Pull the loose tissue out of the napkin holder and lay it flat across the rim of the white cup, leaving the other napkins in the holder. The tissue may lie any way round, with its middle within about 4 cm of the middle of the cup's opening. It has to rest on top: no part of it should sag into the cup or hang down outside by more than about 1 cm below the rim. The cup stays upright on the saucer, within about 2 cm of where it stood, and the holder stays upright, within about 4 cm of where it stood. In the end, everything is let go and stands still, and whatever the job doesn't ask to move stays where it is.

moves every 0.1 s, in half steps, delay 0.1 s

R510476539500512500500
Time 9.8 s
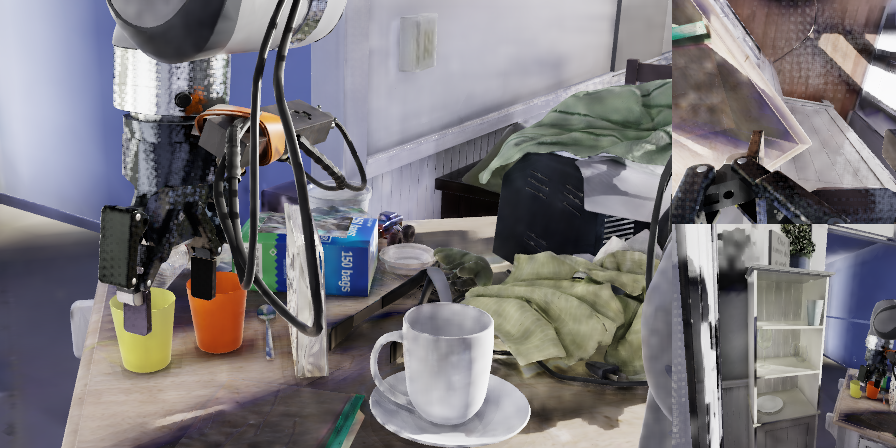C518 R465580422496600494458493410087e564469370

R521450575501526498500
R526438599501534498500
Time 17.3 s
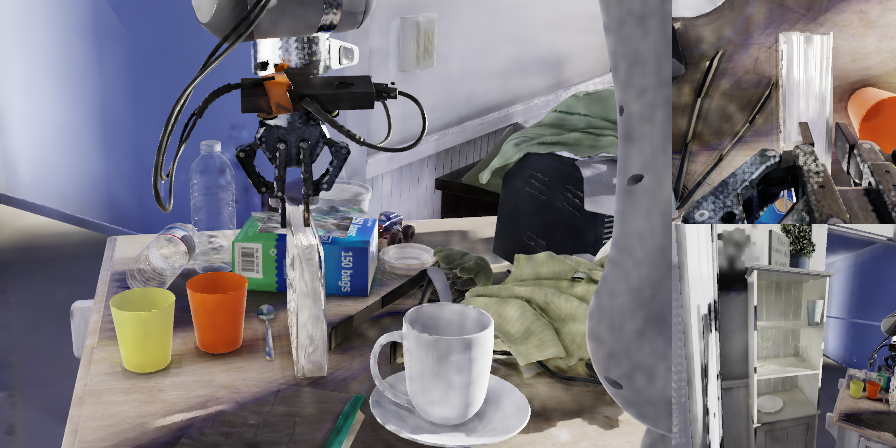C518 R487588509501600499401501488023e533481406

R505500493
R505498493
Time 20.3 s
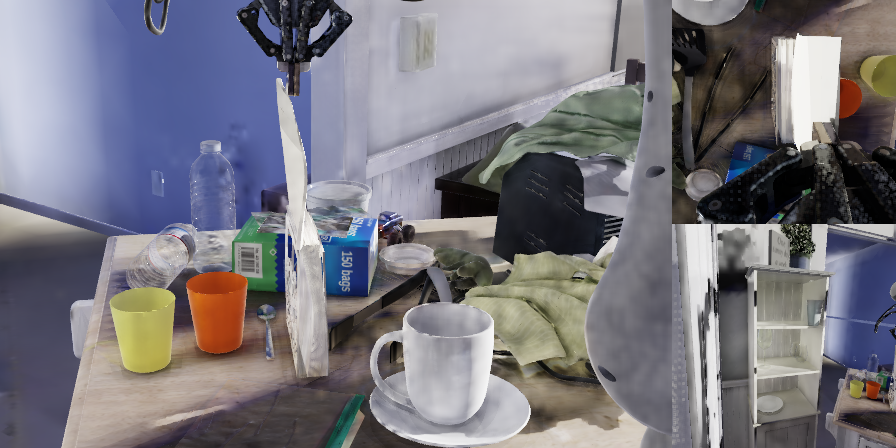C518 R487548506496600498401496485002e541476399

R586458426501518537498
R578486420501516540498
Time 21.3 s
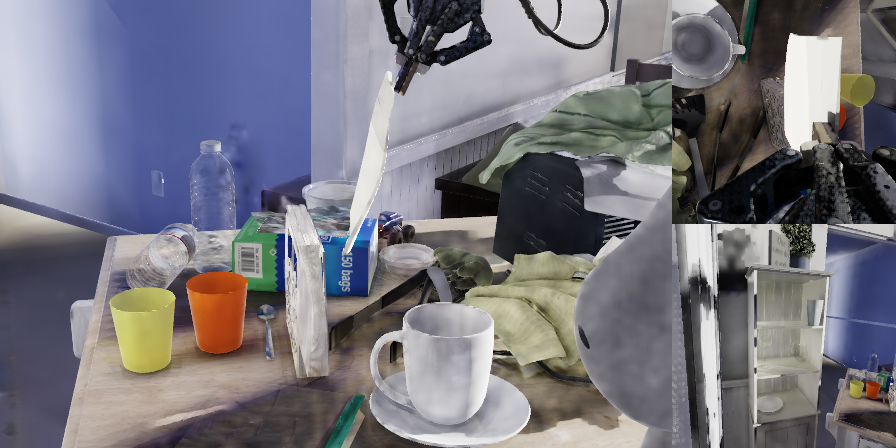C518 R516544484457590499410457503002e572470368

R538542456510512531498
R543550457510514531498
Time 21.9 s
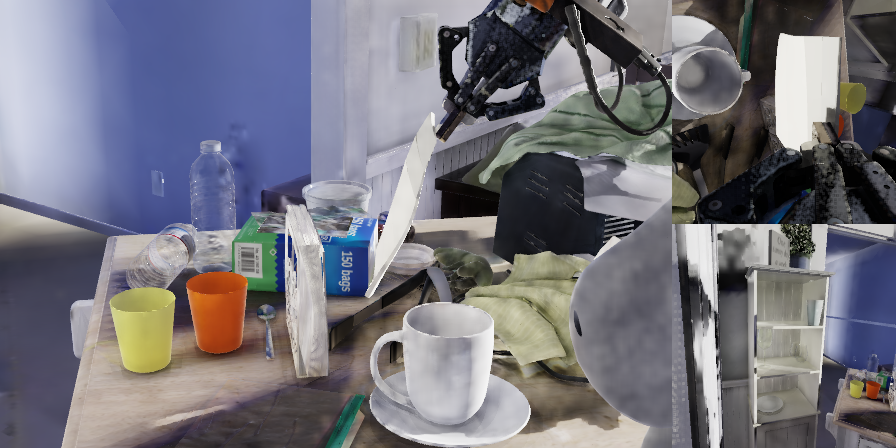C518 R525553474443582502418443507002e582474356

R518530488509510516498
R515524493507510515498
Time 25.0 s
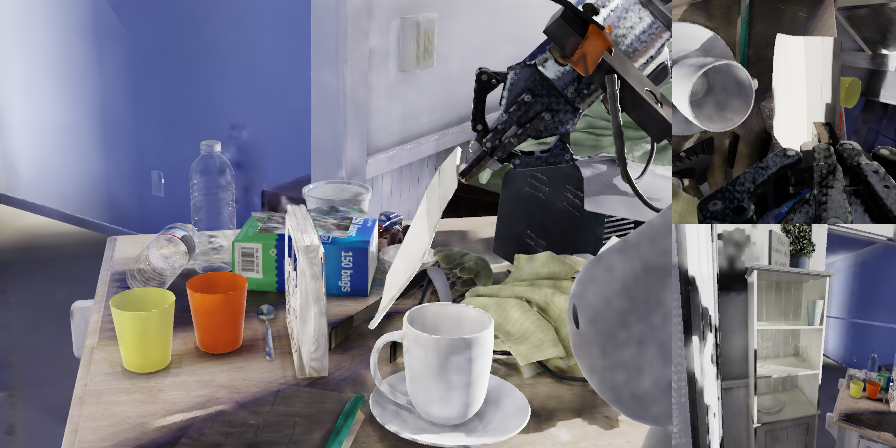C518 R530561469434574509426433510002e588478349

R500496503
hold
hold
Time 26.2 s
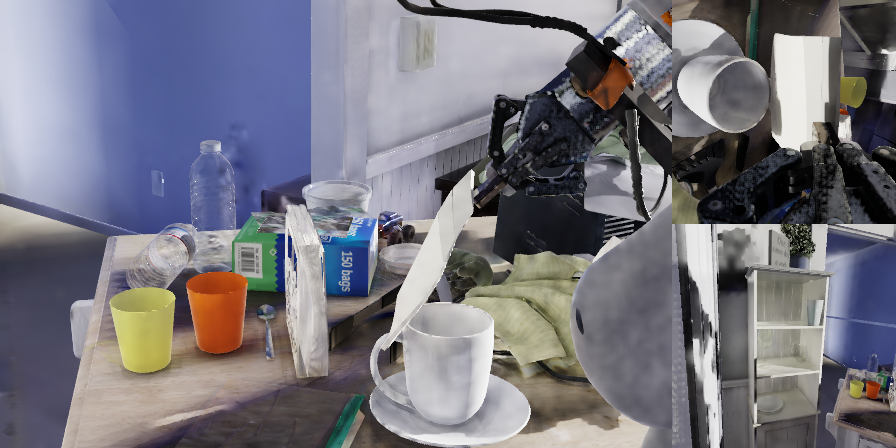C518 R534569470430571509430430510002e589477354

R530582492503500510498
R530580492501500508498
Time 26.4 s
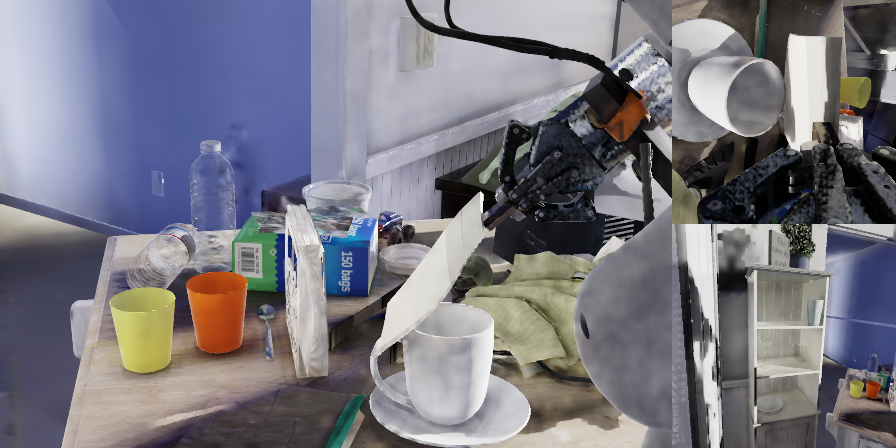C518 R537575470428569509432427509002e590476357

R527572492501500508498
R526566491503500507498
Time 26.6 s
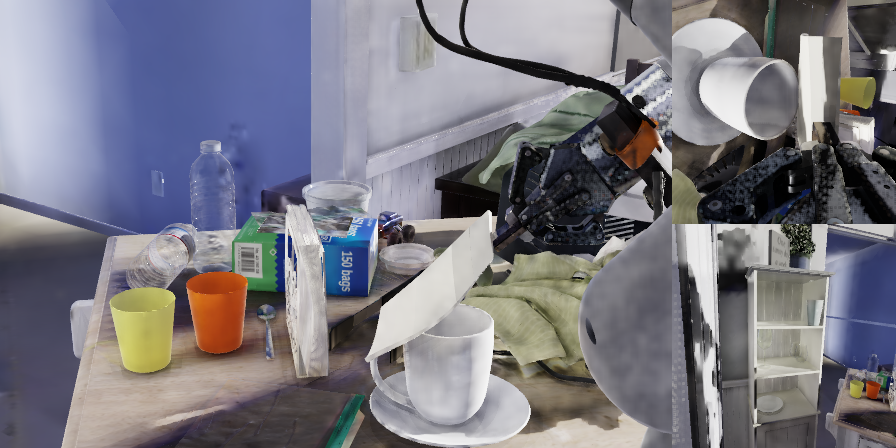C518 R539580470426567509434425509002e590476360

R522558493504500505498
R519550494502500504498
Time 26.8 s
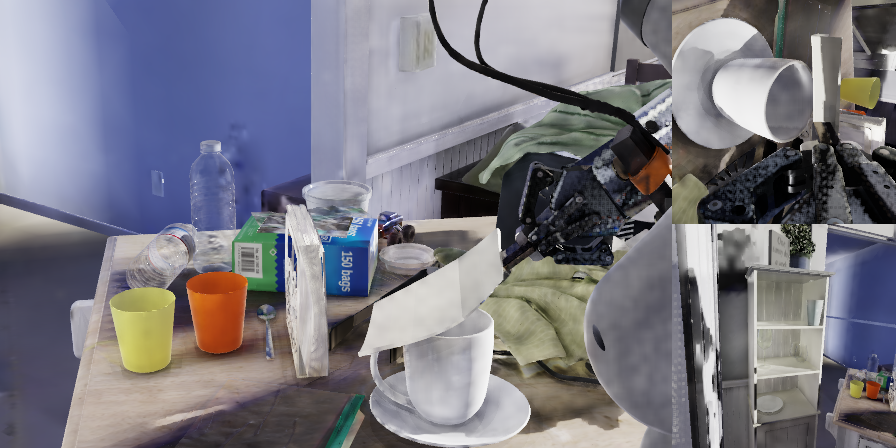C518 R542585469425565509436424509002e590476363

R513542495
R512534496500500503498
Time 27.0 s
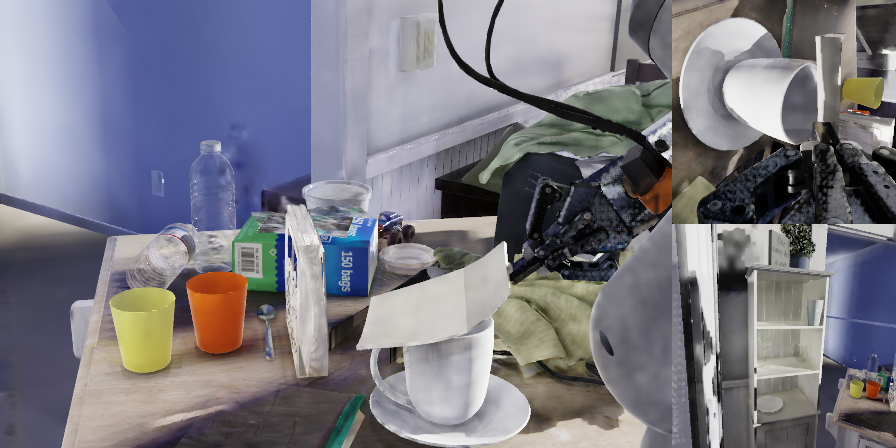C518 R543588469424564510437423508002e590475366

R510526497
R510522500500500503498
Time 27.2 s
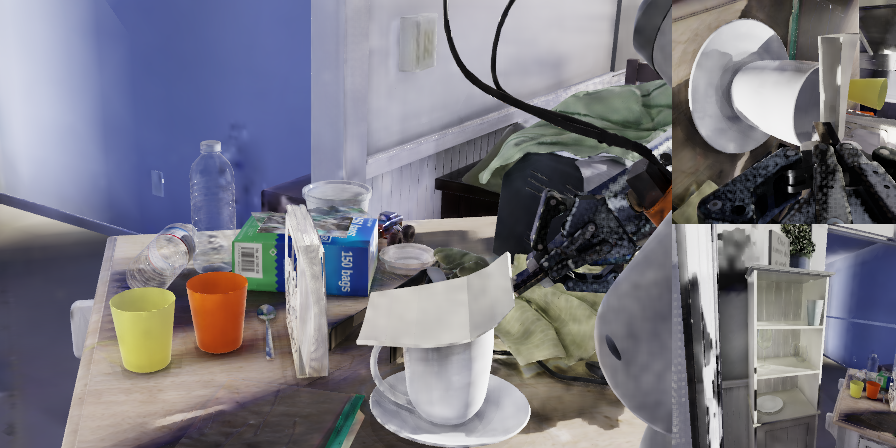C518 R544591468423563510437423509002e590475368

R510518500
R510516500502500504498
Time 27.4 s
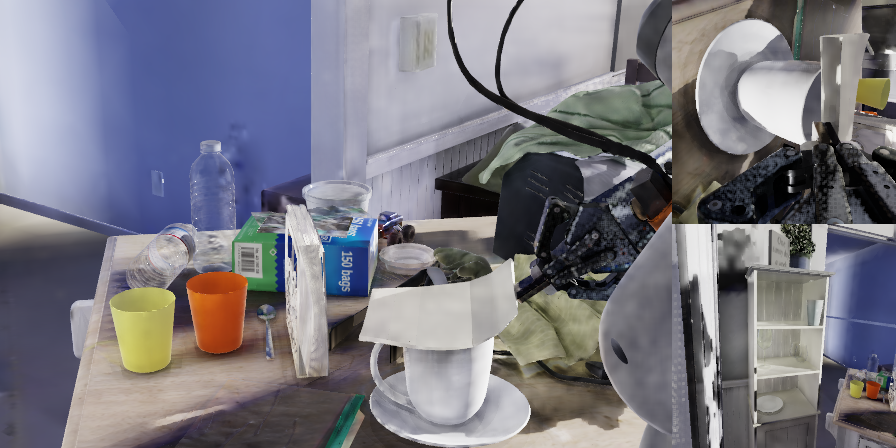C518 R545593468423563510438422509002e590475369

R508516499
R504510498
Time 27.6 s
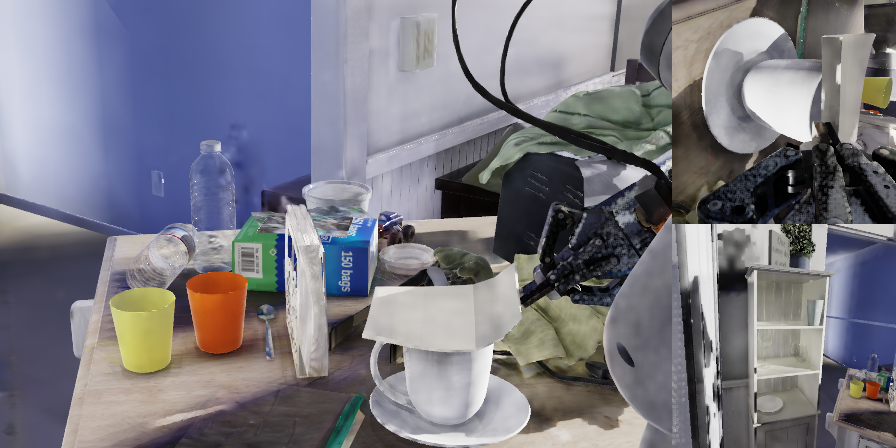C518 R546594468423563510438422509002e590475371

R500504497
hold
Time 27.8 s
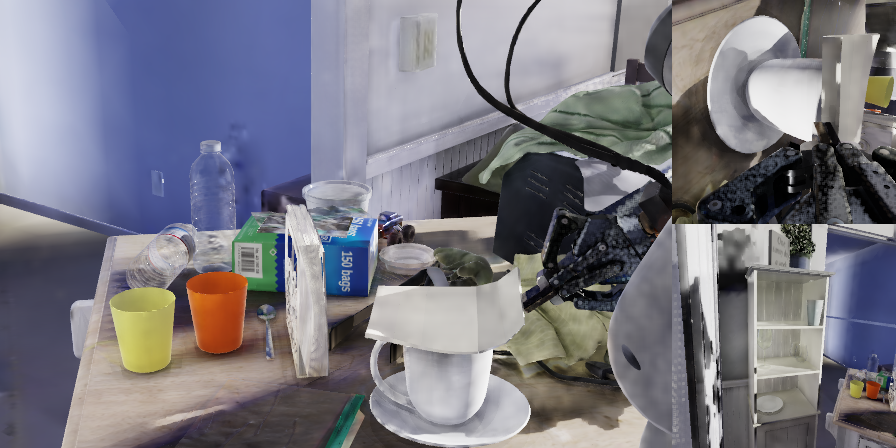C518 R547595468422562511438422508002e590475372

R496498499e492498504
R496498499e493498503
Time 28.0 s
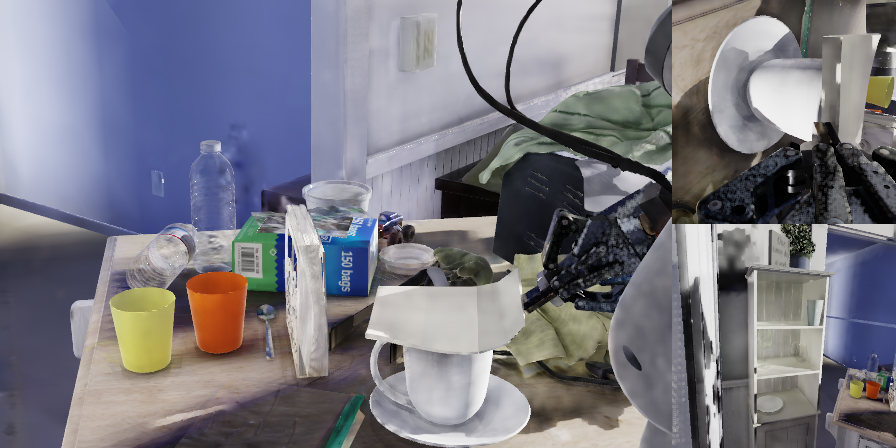C518 R547595468422562511438422508002e590475372

R497498498
R495498497
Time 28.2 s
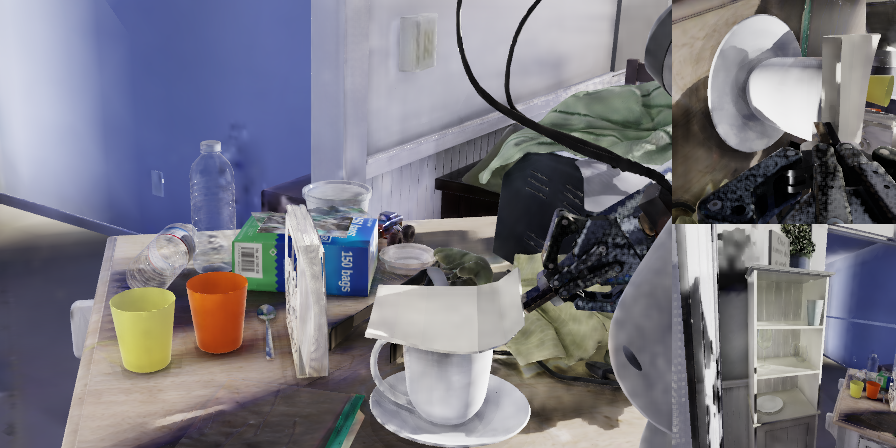C518 R547595469422562511438422508002e590475372

R495496497
R497496498
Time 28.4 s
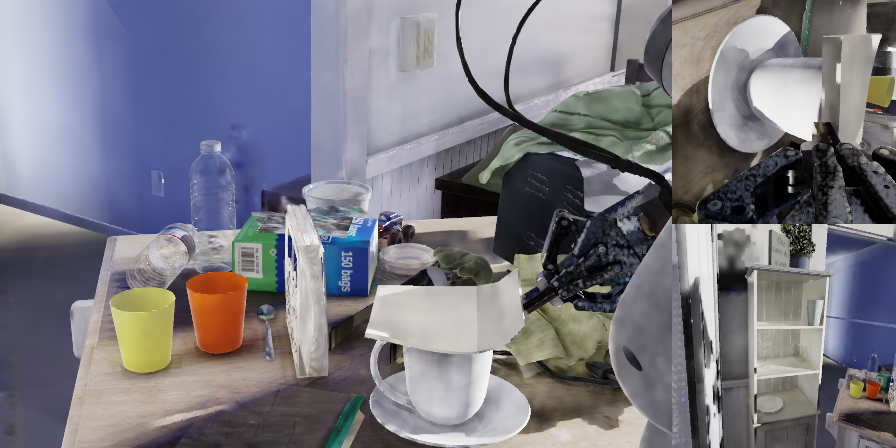C518 R547596468422562511438422508002e590475372

R497496498
hold
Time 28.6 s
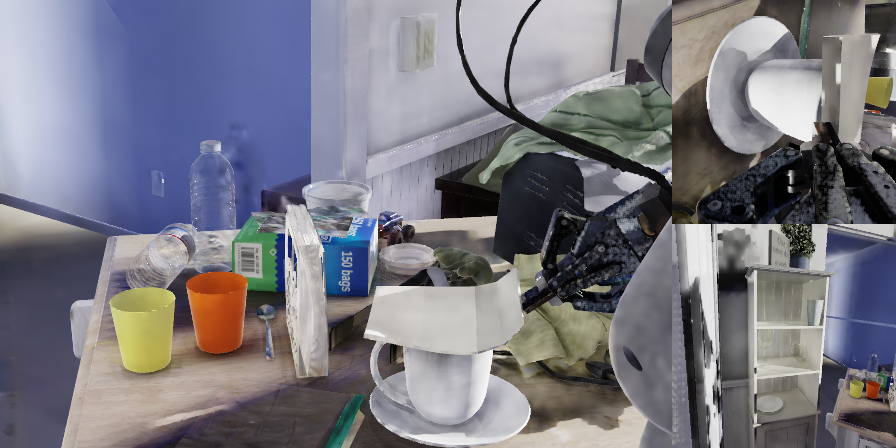C518 R547595468422562510439421508002e590475372

hold
hold
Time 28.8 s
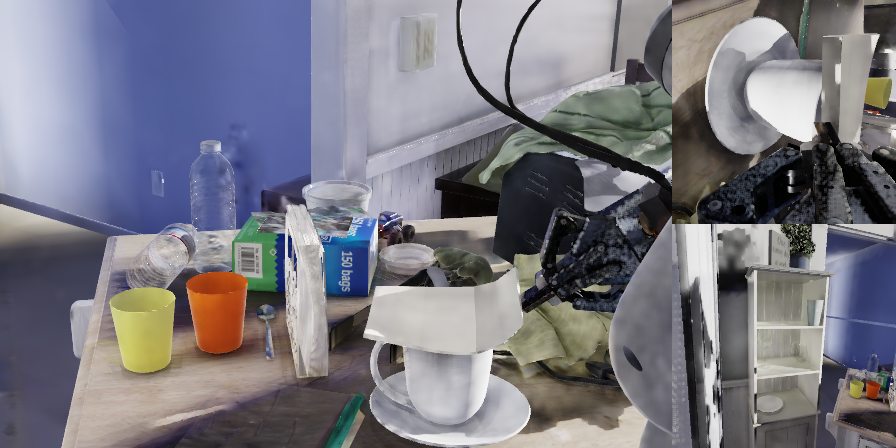C518 R546595468422562510439421508002e590475372

hold
hold
R504498498500500500540
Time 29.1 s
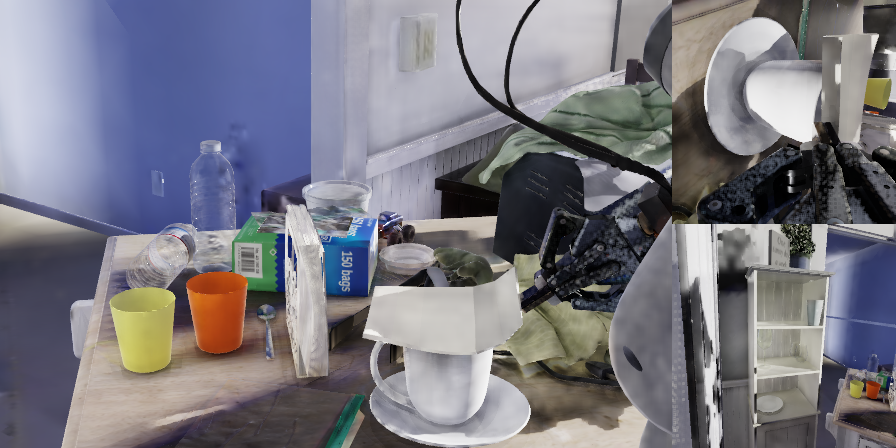C518 R546595468422562510439421508002e590475372

R506498499500502500540
R514492498500502500540
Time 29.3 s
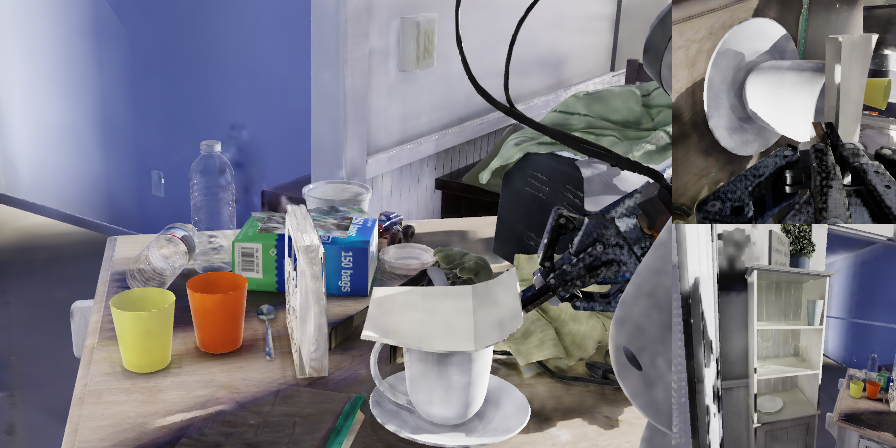C518 R546595468422562510439421508009e590475372

R521486498500500500540
R538454495500500500540
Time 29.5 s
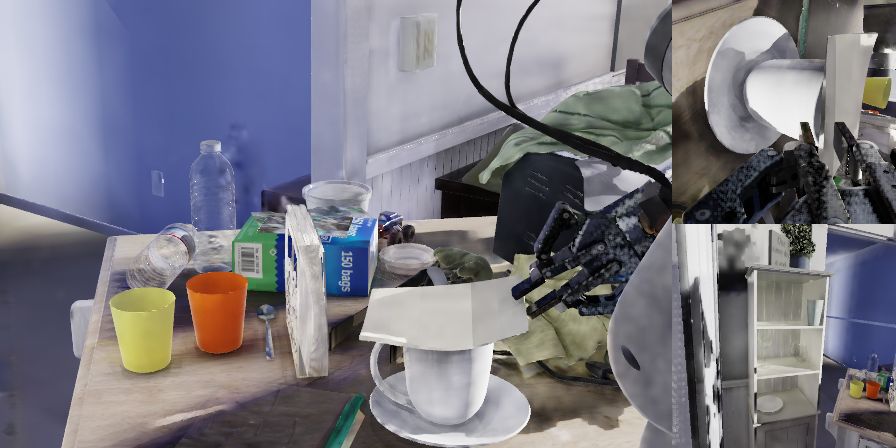C518 R547595468422562511439421508026e589475372

R553424491498500499540
R548394490498500499540
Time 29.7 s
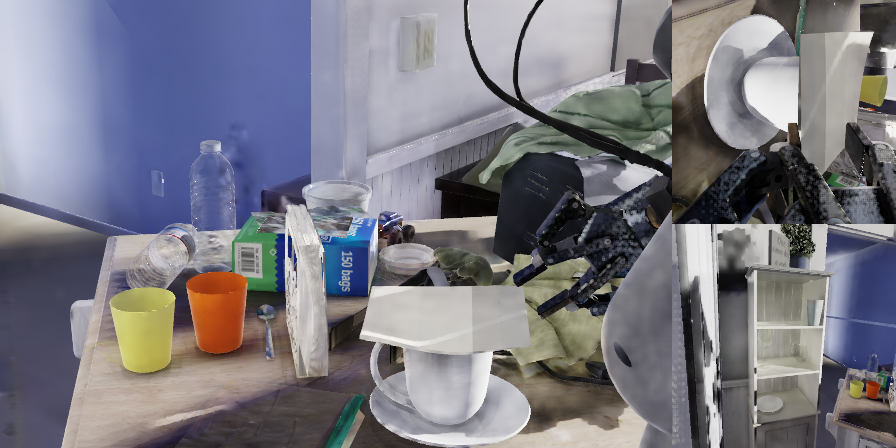C518 R549592468422561511439421507043e589475370

R539374490498502499539
R520400492500502500531
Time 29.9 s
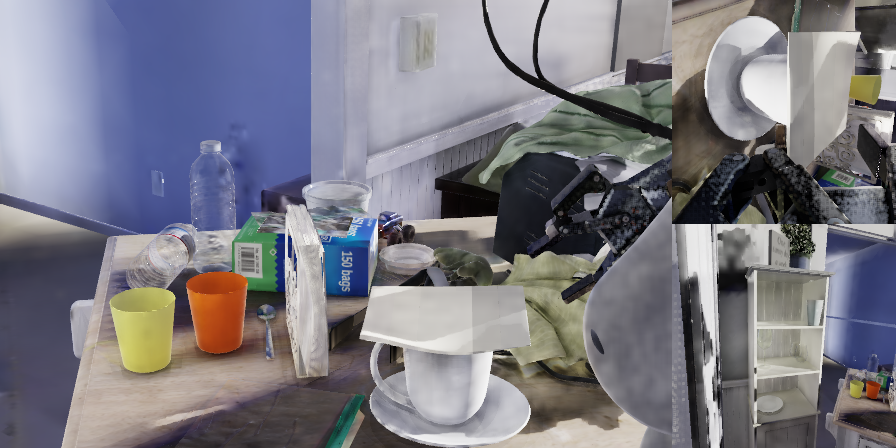C518 R552585468422562510439421507060e588475365

R511438491498502499522
R504472488497502500513
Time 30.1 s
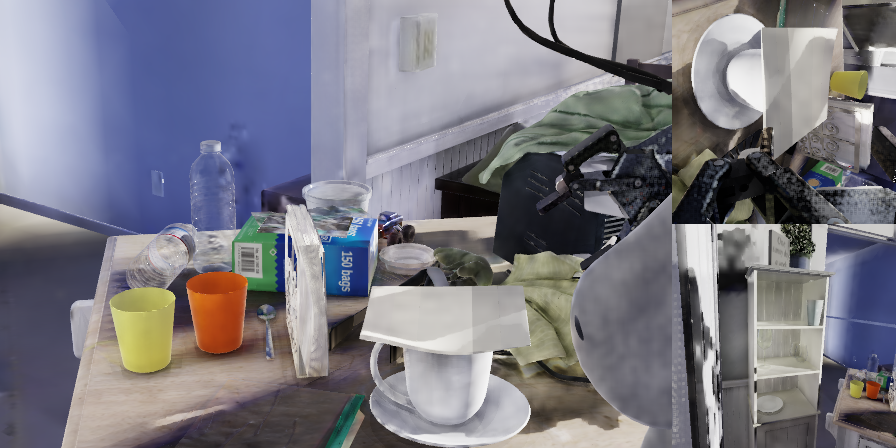C518 R554577469422561511439421507078e589476359

R502494487496500499505
R502502487495500497500
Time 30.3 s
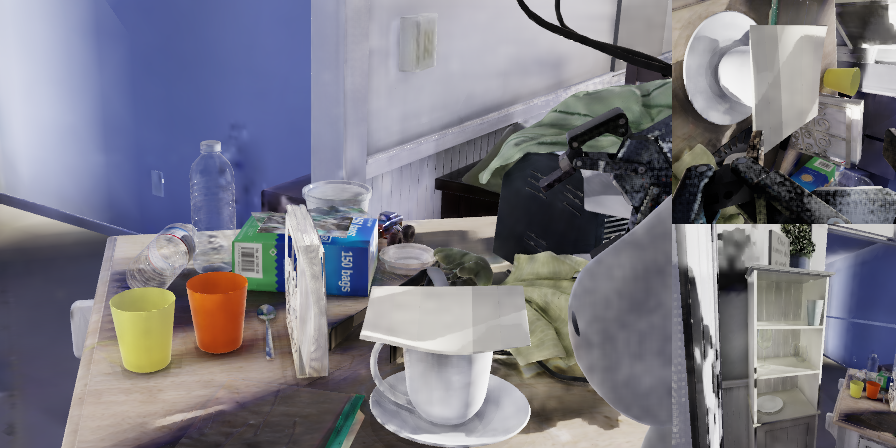C518 R554575469421560512440420506087e590476357

R502504487495500497500
R502502490
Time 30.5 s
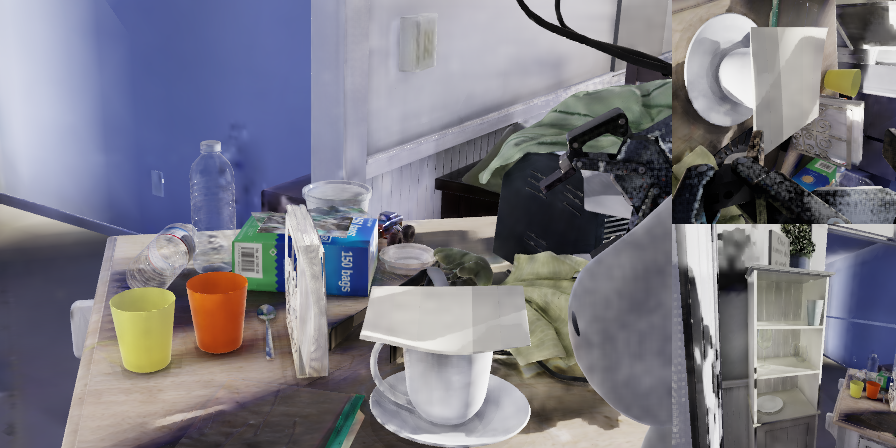C518 R554575468421561511440421507087e590476357

R499498492
R499498494
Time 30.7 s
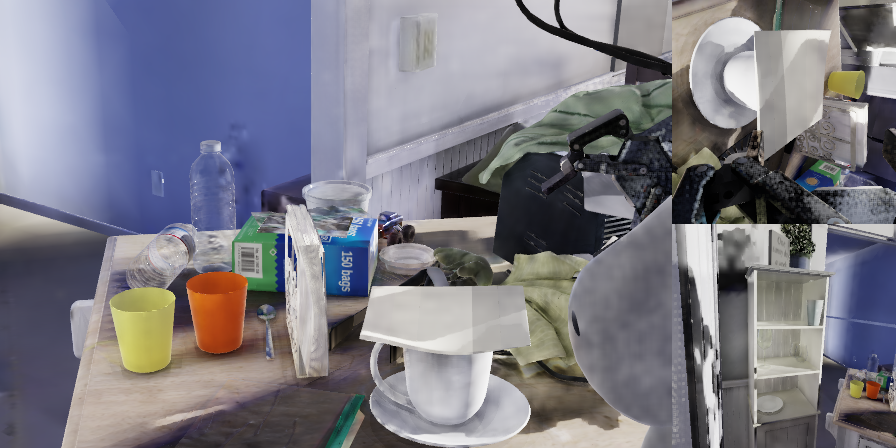C518 R554575468422562510439421508087e590477356

R498500496
hold
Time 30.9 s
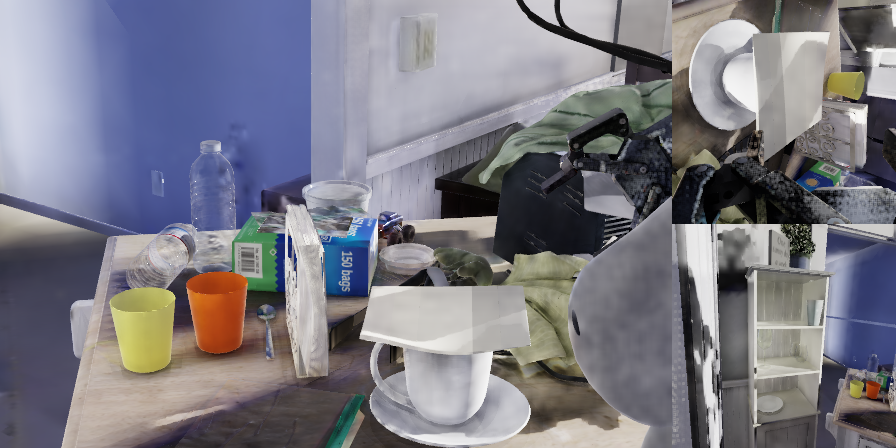C518 R554575467422562510439421508087e591477355

hold
R504504501
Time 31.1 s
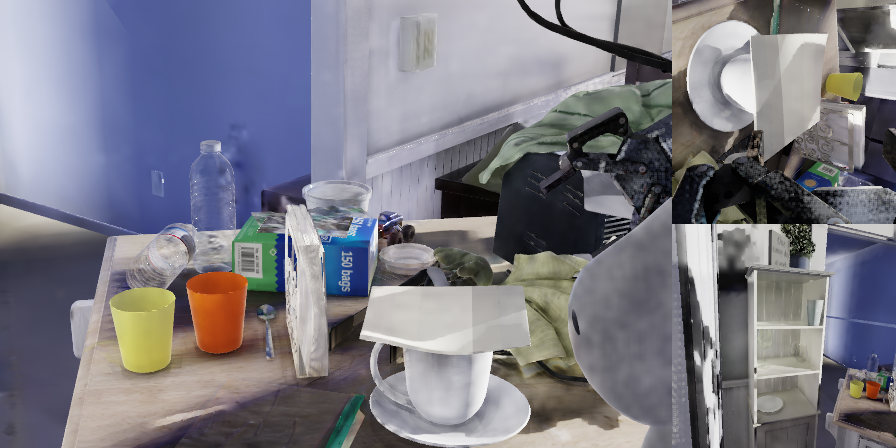C518 R554575467422561510439421508087e591477355

R503504502
R503502502
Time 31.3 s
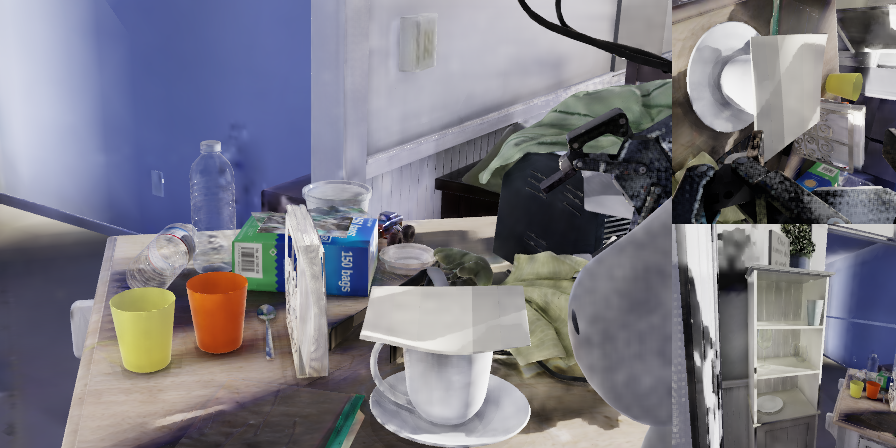C518 R554575467421561510439421508087e591477355

R503502502
R503502502
